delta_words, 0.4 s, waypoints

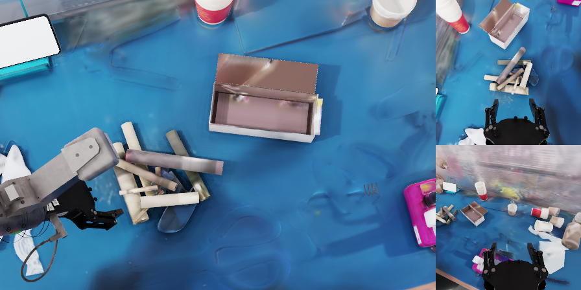R 447 711 185, -45 57 69, 84 1 54, 70. L -166 866 144, 46 85 27, 50 0 -87, 70. Camera 973, 0 97 24, 100 0 0

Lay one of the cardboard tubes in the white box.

L right 51 down 14 tipnear 2 cw 14 tipleft 5
